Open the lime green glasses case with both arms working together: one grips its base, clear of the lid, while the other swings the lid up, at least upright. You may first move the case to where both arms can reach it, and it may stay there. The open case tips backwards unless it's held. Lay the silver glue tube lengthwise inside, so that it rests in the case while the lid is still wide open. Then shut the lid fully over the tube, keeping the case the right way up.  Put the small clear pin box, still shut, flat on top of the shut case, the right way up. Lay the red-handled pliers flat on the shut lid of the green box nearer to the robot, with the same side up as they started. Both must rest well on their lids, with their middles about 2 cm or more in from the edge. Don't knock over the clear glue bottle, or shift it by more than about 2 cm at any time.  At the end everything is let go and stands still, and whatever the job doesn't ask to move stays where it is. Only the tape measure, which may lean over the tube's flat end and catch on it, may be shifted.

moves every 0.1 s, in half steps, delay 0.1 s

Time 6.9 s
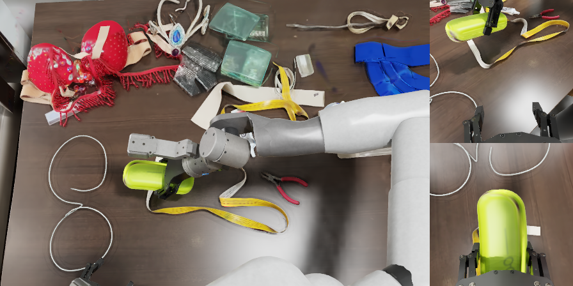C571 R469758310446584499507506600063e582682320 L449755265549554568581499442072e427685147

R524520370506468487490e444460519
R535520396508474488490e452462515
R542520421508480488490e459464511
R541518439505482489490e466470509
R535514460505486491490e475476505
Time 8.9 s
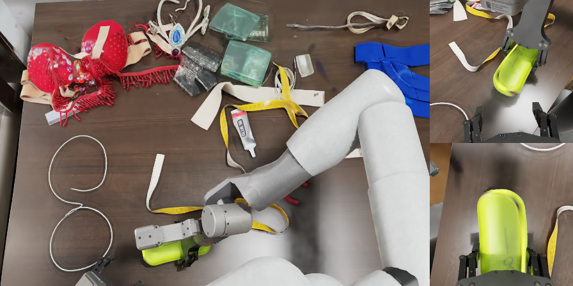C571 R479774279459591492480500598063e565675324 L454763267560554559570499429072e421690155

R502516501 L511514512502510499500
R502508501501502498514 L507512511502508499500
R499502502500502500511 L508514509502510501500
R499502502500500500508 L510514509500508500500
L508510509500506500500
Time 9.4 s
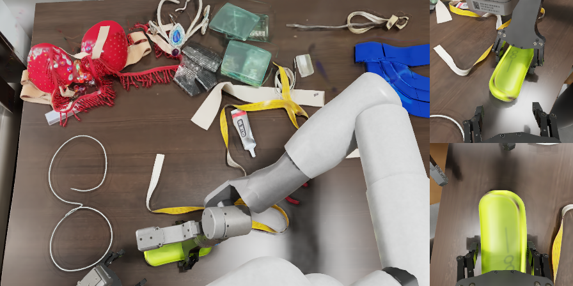C571 R479777278460591492481500598071e564677323 L457767269566554553562500422072e420697161

L508510507501506498500
L507512506501508498500
L506512508500508500500
L506508508
L505502506
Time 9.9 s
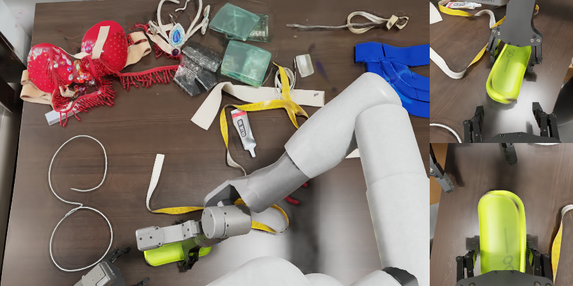C571 R479777279460591492481500598072e565677323 L458770270569554548557500418072e421701165

hold
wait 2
R502500501494500507500 L510518509501502498500
R502502501488498511500 L514530515
R507506504489500507500 L514526515502502499500
R505504506492500506500 L512520514
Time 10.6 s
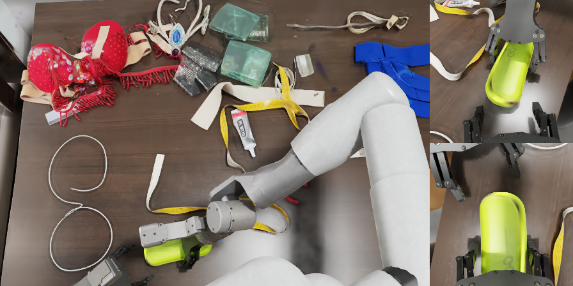C571 R479777278456589487480504598072e568676323 L460774272570553547556500417072e422705167

R503502503491498508500 L513518512500502500500
R505504504493500508500 L513514512
R505504506494500505500 L509512511
R504504501495500503500 L507510506
L508506507
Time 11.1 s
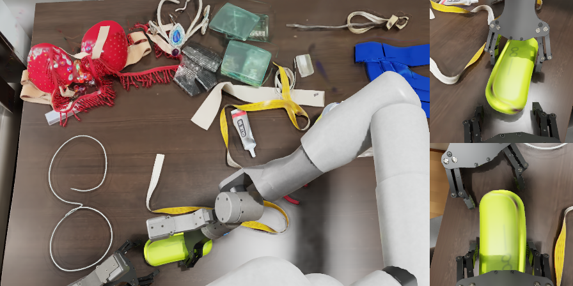C571 R480777279451585481478509597072e572676323 L463778274571553547555500417072e424709170

L510502507
L512502508
L512502508
L507500506500502500476
L503498503500502500476
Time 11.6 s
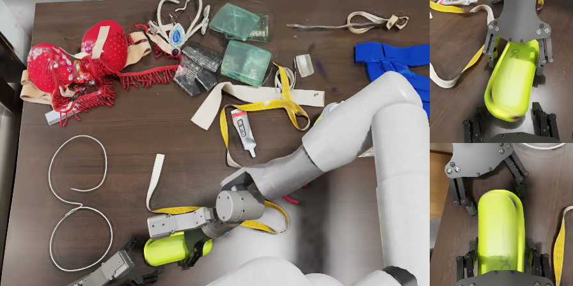C571 R480778279450584481478509597072e572676323 L465779276571553546555500416069e425710172

L500500500500500500484
L500500500500500500484
L500500500500500500484
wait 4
R499500504
R498498508
R497498511
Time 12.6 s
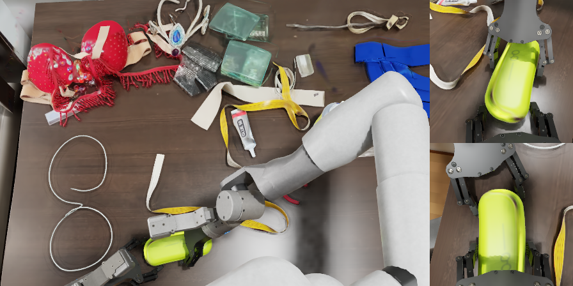C571 R480778279450584480478510597072e572676323 L465779276571553546554500416065e425710172

R497498511
R497496510
R498494508
R498484508
R496476507
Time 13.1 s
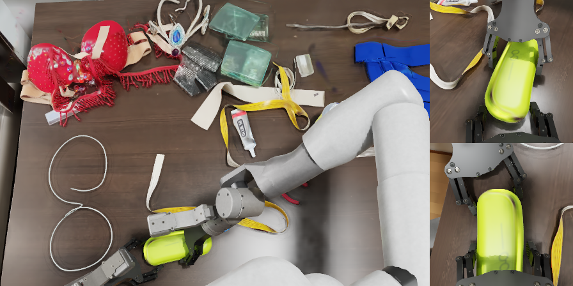C571 R480777280450584480478510597072e573675323 L465779276571553546555500416065e425710172

R495470511
R494468515
R494470515506500502492
R495472511508500502492
R495472511510500503482
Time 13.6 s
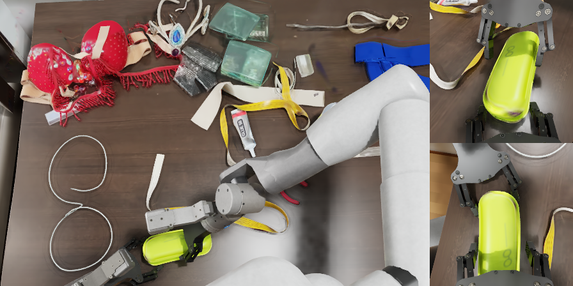C571 R480771281450585481478509597069e574672324 L465779276571553546555500416065e425710172

R494474513510502503486
R494476519511502503483
R494478525511500503489
R492480527506500502491
R490482533502500501495
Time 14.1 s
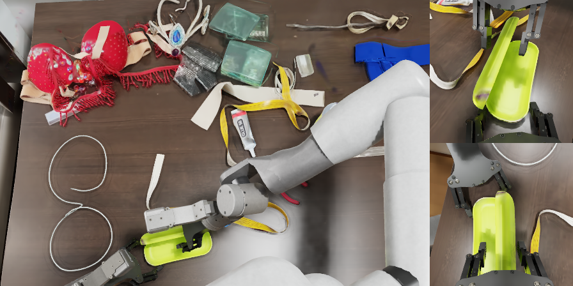C571 R479766285449585488478501598045e575669325 L465779276571553546554500416065e425710172

R490488534
R490492539
R493480523502500501492
R495470511502500501492
R498466501501500502494
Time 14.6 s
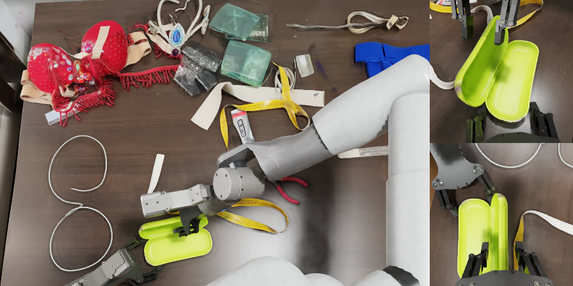C571 R477762291449585488478501598037e577665325 L465779276571553546554500416065e425710172

R498472501
R498478499
R498480499
R498482499
R498482501
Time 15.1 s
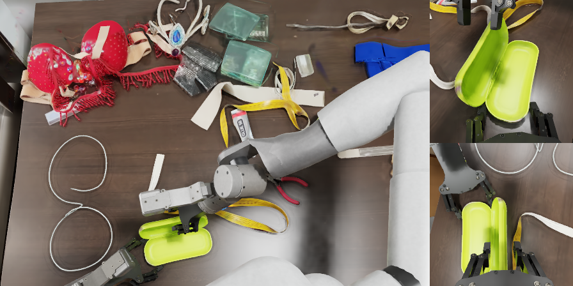C571 R477757291448585488478500598034e578663325 L465779276571553546554500416065e425710172

R498482501 L499500502
R498486501
R498492499
R501496498
hold
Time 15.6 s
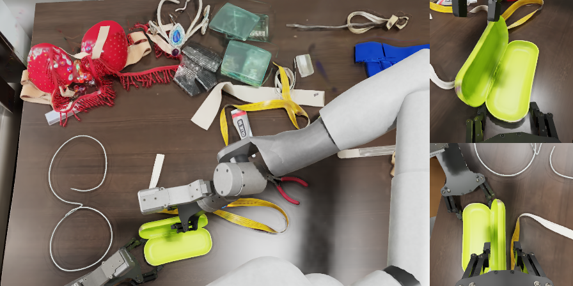C571 R477755292448585488478500598034e579662325 L465779276571553546555500416065e425710172

hold
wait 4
R496498505500504500500e500500500
R491494516498514506500e507502498
R484490533497526511500e518506497
R487492550494540515500e526510495
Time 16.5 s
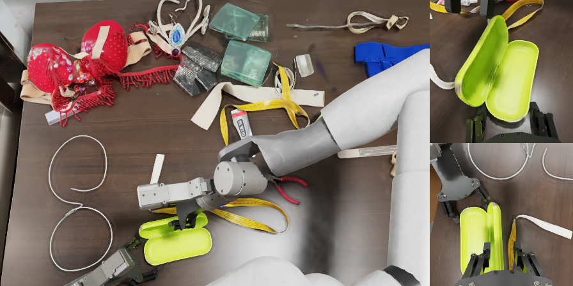C571 R476753294445583492485500599034e580662325 L465779276571553546555500416065e425710172

R495492572493554517500e531512493
R512496593492564514500e538514491
R536506609493572510500e541514487
R565516618494580505500e542514485
R596526612492584498500e542514485
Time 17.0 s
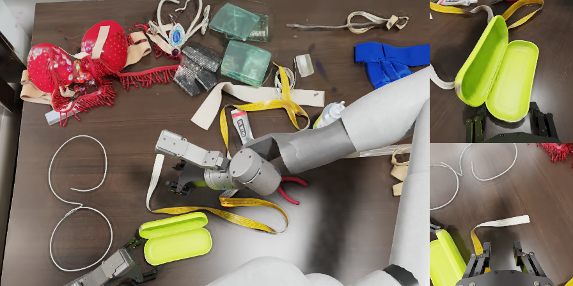C571 R479751318438576522540506591034e589664322 L465779276571553546555500416065e425710172

R621536599492582491500e541512483
R635538580491578487500e538510484
R638538556492570485500e534508485
R626534533492560485500e527506485
R600528513491544487500e520504489
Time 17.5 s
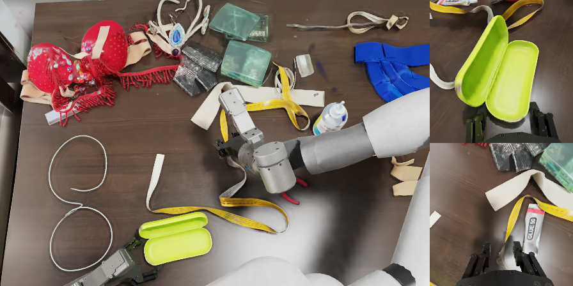C571 R510760339473582550590504543034e598666319 L465779276571553546555500416065e425710172

R561516504494526492500e512502493
R525506501499510498500e505502497
R505504497
R501504498
hold
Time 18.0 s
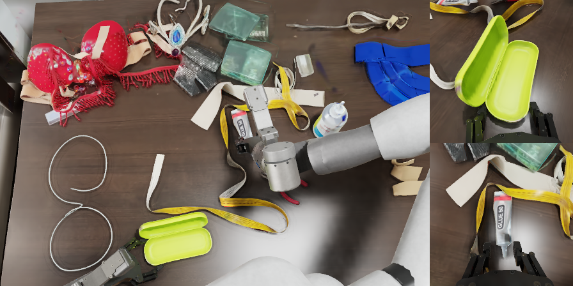C571 R521762341485585551596501528034e600667317 L465779276571553546555500416065e425710172

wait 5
R500526515
R497550530
R501564538501502496500
R501540523
R501542511
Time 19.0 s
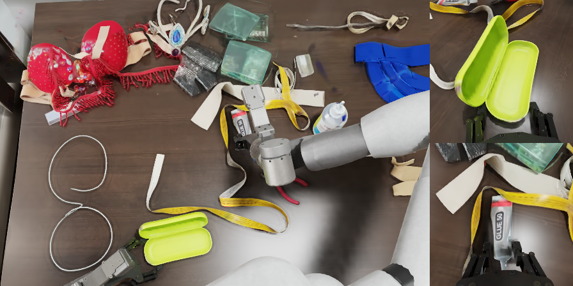C571 R521771346485585551596500527034e597670318 L465779276571553546555500416065e425710172

R500554508
R503546503
R504524501
R500506500500500500483
R500502500500500500483
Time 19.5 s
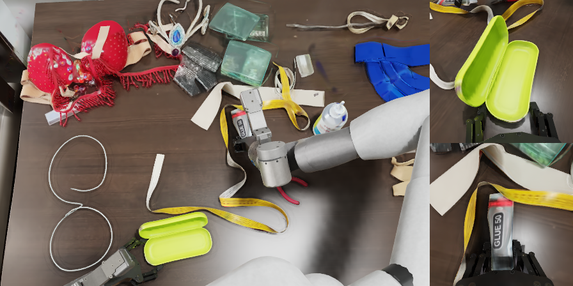C571 R521779347486585551596500527031e593674319 L465779276571553546555500416065e425710172

R502502501500502500488
R500500500500502500490
R500500500498500499491
R502502501498500499491
R508494481
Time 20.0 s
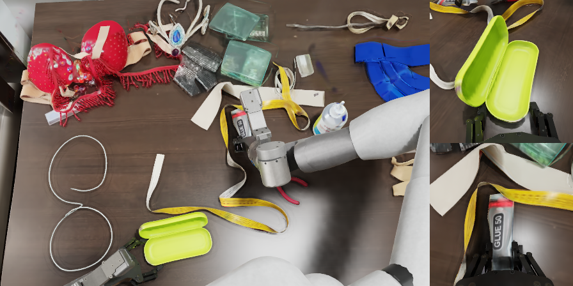C571 R520780347486585551596500527027e594674319 L465779276571553546555500416065e425710172

R513486464
R507488469
R502456488
R500422500
R494438505
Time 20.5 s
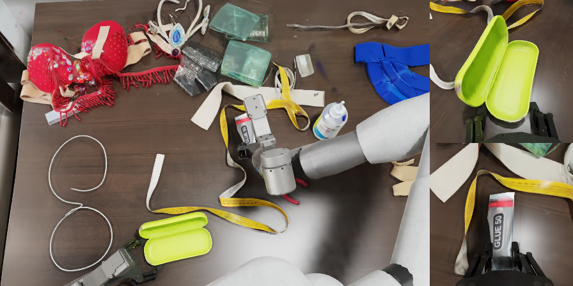C571 R523774342487585550596499527027e596672318 L465779276571553546555500416065e425710172

R494474505
R500496500
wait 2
R488454486500496500490
R476412470500492500490
R453424463501476502490
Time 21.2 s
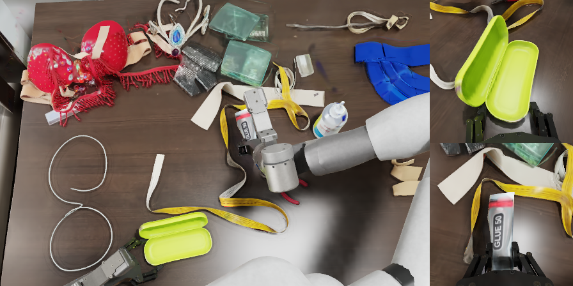C571 R521764340486585550596499528027e599668318 L465779276571553546555500416065e425710172

R445458461501464502490
R447486459501462502490
R446494459499462502490
R448498457500460500490e476486512
R447496459502460501490e475484513
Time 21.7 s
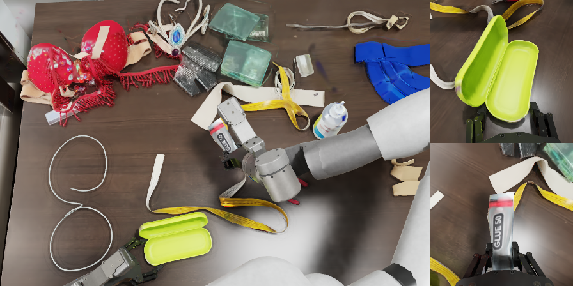C571 R509756330471585544583500556027e598664319 L465779276571553546555500416065e425710172

R452498457500460500490
R455498455500460500490
R457496456500460500490
R458498452500462500490
R462498451500462500490
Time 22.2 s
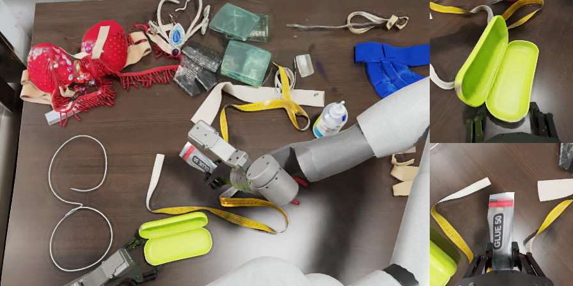C571 R497756319457585531558500581027e593661321 L465779276571553546555500416065e425710172

R465498450500460500490
R469498451502460501490
R471498450502462501490
R477500445500462500490
R477498443500462500490
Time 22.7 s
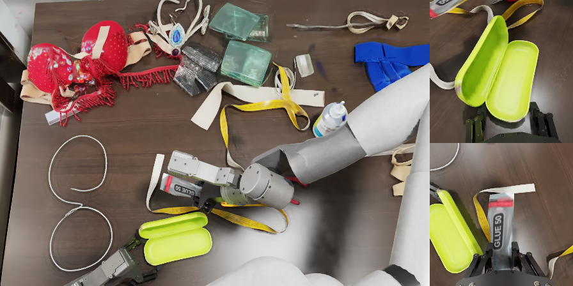C571 R489755305449585514526500597027e587659323 L465779276571553546555500416065e425710172

R480500442501462498490
R478498441500460500490
R480500442500460500490
R481500444502462501490
R485520445508466500490
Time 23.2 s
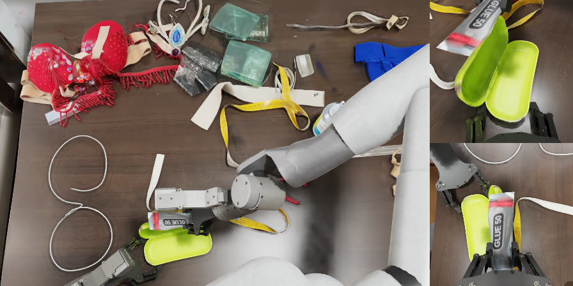C571 R484755289447585495491500600027e580657325 L465779276571553546555500416065e425710172

R488542448514472502490
R495536461510482501490e468534503
R502546473512494502490e477550499
R500560485519500506490
R507564477516498503490
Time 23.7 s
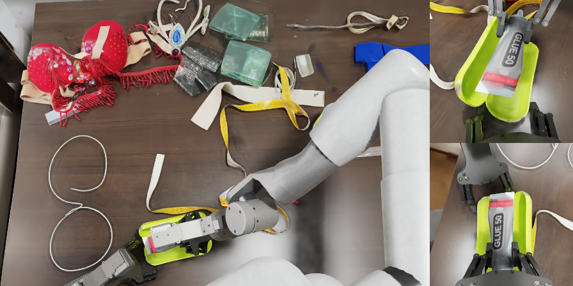C571 R481764281446584498476487596027e571664325 L465779276571553546555500416065e425710172

R506562485508498500490
R501562496e495554488
R502544501e507544490
R502524499
R498506501500502500514
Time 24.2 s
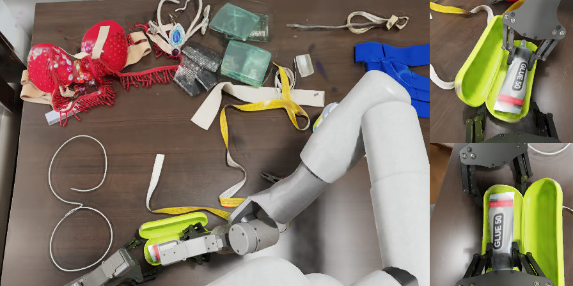C571 R482777279445584502475481595027e567675324 L465779276571553546555500416065e425710172

R499502502500500500511
R498500501500500500507
hold
hold
hold
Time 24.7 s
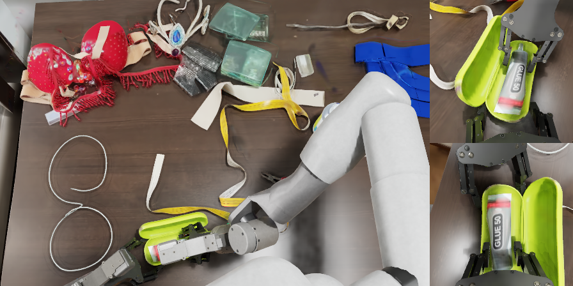C571 R482777280445584502475481595036e568675324 L465779276571553546554500416065e425710172

R501472496
R500442492
R492422491490500499517
R487420494482502499517e531456507
R482422503478504498531e532456505
R483428501474504496522
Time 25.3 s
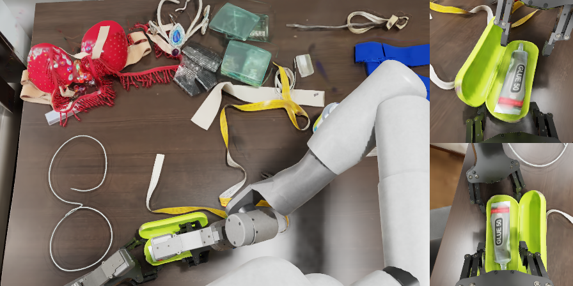C571 R482763277448585494475492597055e572669325 L465779276571553546554500416065e425710172

R486454506487502500514
R491482508
hold
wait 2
R493504529
R487510559
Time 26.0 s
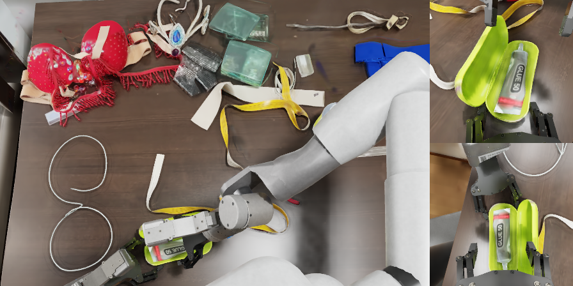C571 R480756278448585487476500597072e575664325 L465779276571553546554500416065e425710172

R485514573
R491538543
R497562518
R504554499
R510526474
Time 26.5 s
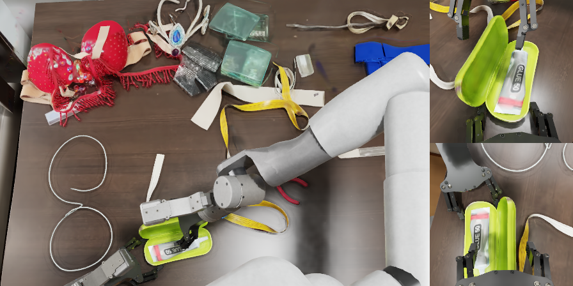C571 R477764288448585488477499597072e574665325 L465779276571553546554500416065e425710172

R510508453
R513498441
R513492450
R512494452
R510498453
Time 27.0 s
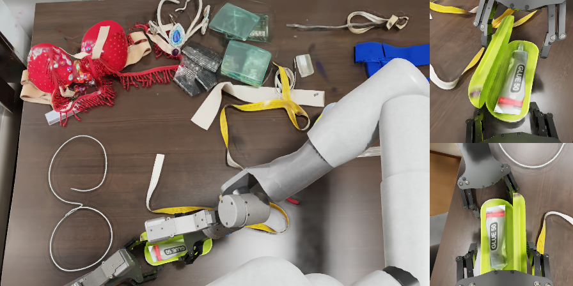C571 R480765280448585489477499597072e573669325 L465779276571553546554500416065e425710172

R510506451
R510512453
R507510469
R505474483
R502440492
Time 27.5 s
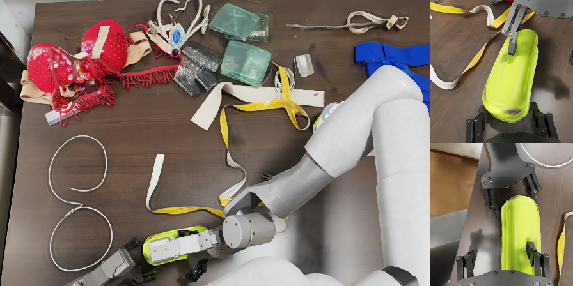C571 R482766271449585488477500597072e571672324 L465779276571553546554500416065e425710172

R497450497
R496480501
hold
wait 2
R507504512501502498500e508496500
R527512543502510494500e530486498
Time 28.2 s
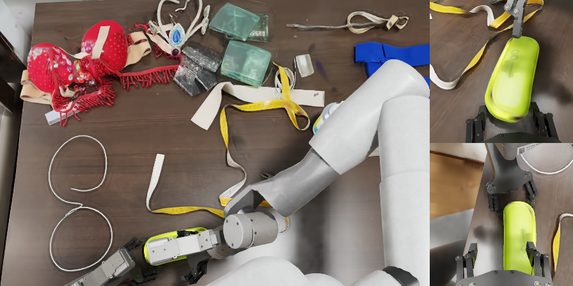C571 R482759270448585488477500597072e574668325 L465779276571553546554500416065e425710172

R556522586505520489500e559474497
R585528619506530485500e587464488
R608526636506538485500e605460477
R626522638505544485500e617458464
R636516626502548488500e622462449
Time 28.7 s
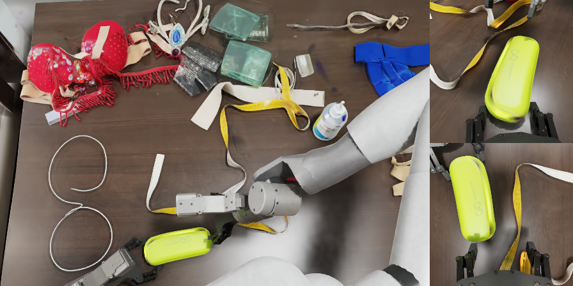C571 R501764295457590503500497600072e591662321 L465779276571553546554500416065e425710172

R638510606500548492500e619470435
R630506581497548495500e610480426
R611504554494544498500e593490426
R588504533494536500500e575498431
R563504519495528503500e552502445
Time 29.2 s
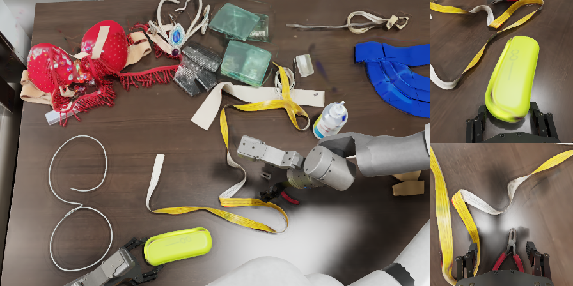C571 R532767317466593516539498592072e617656306 L465779276571553546554500416065e425710172

R537502509498518501500e531502465
R514500502499506502500e513502485
hold
hold
hold
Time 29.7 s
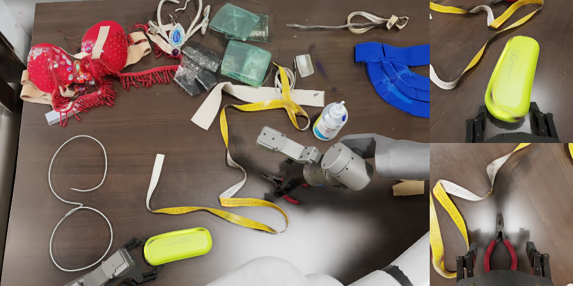C571 R539767319467593518548500588072e624656299 L465779276571553546554500416065e425710172

hold
hold
R486528504498500499464 L500500500500500500514
R475554507498502499464 L500500500500500500509
R484550506499500496475 L500500500500500500507
R494544500499498496493e477530520 L492492493
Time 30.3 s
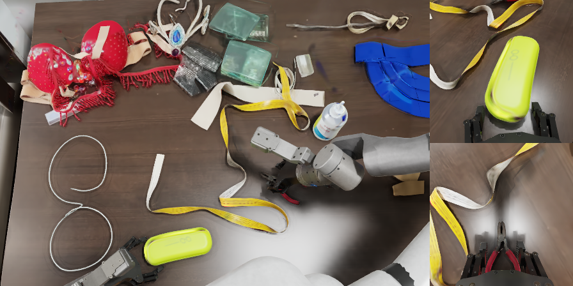C571 R535773319466593518549501587041e618656306 L465779276571553546554500416071e425710172

R497544503e489536509 L483484489
R502536499500500500493 L475480484
R503522497500500500494 L478480483
R502512501500500500486 L480478484
R501508502500500500489e509518492 L479476485
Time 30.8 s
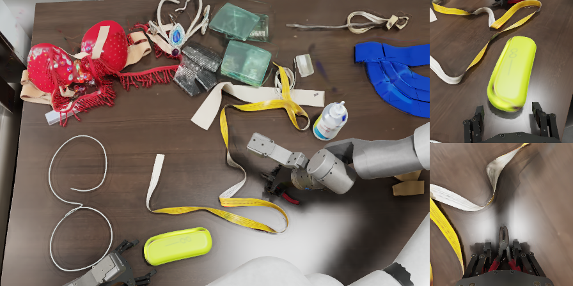C571 R535780320467593518548500588030e614662309 L461775274571553546555500416072e422707170

R502508499499500498480e512520487 L481476486
R505506497499502498485 L481474486
R505504497500500500491 L483474487
R504504499500500500493 L483472489
R504476499499500498493 L486474490
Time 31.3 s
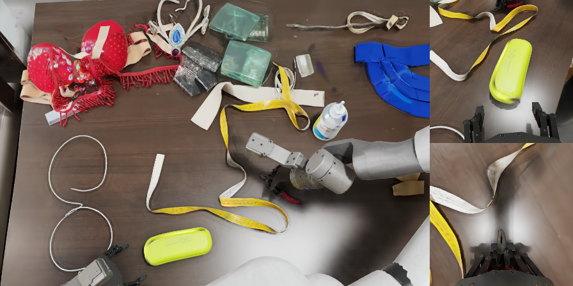C571 R534780320466592518548500588015e616664307 L457769271571553546555500416072e420701167

R504452499499500498494 L488478490
R494442505 L492484491
R492462506 L495492494
R494470507 L495492494
R496470505 L495490494
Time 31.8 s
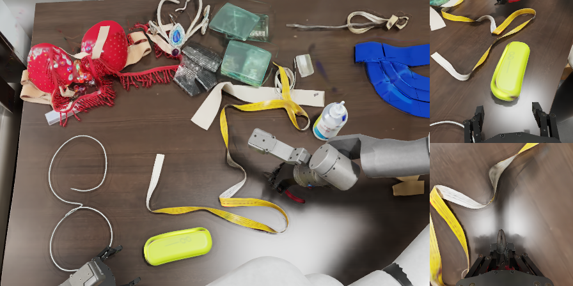C571 R535773319468593517548501588015e620661303 L454764270571553546555500416072e418697165

R494468505 L495492494
R493472504 L497494495
R494476505 L497494495
R494480505 L497494497
R495482503 L497494497
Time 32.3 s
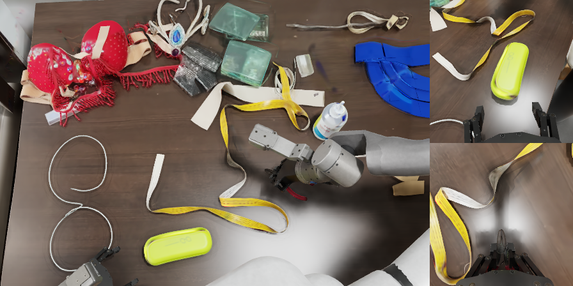C571 R535767319468593517548500588015e623659300 L453763269571553546555500416072e417695164

R495480503 L497494497
R495480503 L497496495
R495486503
R497492503
R497496503
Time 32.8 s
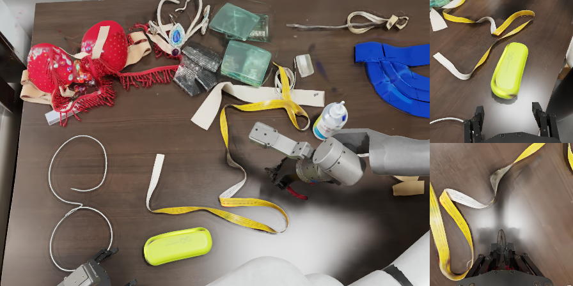C571 R535764319468593517548501588015e624659299 L453762268571553546555500416072e417695164

R497496503
R495496503
R495496503
R497498503
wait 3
R500500508e499500502
R498502527504498499490e494502507
R496506555509496497490e487504517
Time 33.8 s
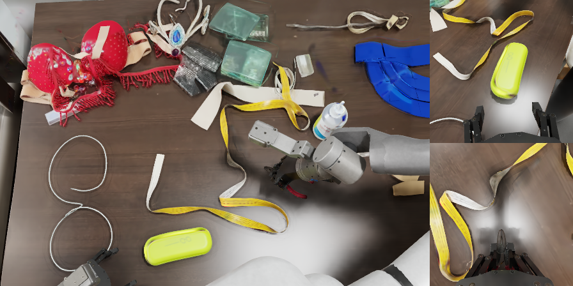C571 R535763321467593518548500588015e623659299 L453762268571553546555500416072e416694164

R495508580510494495490e478506525
R490506603512494495490e472508531
R486500625516494494490e464510535
R478494635516494494490e457514539
R472488644516496494490e452518542
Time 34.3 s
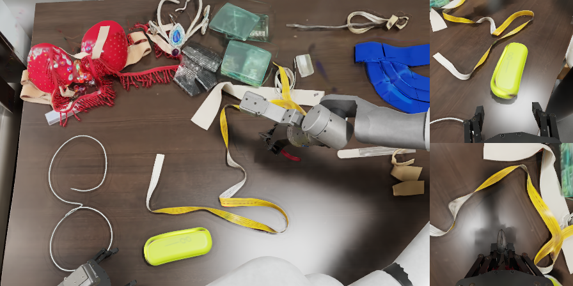C571 R532764345469592526542489590015e617661306 L453762268571553546555500416072e416694164

R469482647514498496490e446522540
R465476644511500497490e442524539
R463474637508504500490e439528536
R463474623504508501490e436530533
R470480608499512502490e435534529
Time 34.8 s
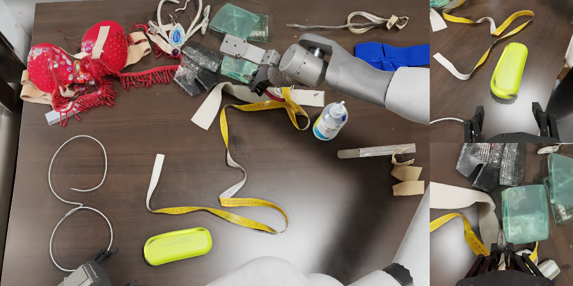C571 R523758380471589535541479589015e603667316 L453762268571553546555500416072e416694164

R473486592494514505490e435536522
R478496573490516505490e436536519
R484506554488518507490e440534513
R487514536483518508490e445532509
R491522522481518507490e448530505
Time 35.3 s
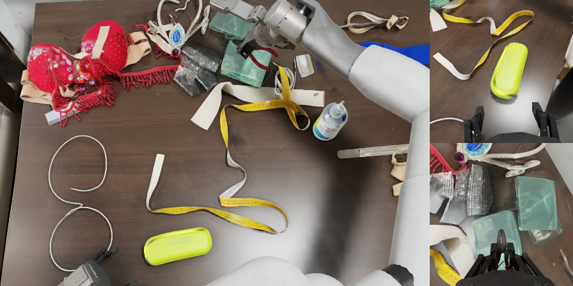C571 R517756399471590532552487584015e588675321 L453762268571553546555500416072e416694164

R494524513484516506490e455526503
R497524503486512504490e466522500
R499522498488510505490e475516499
R499516496491506503490e485510500
R501508498e492506500
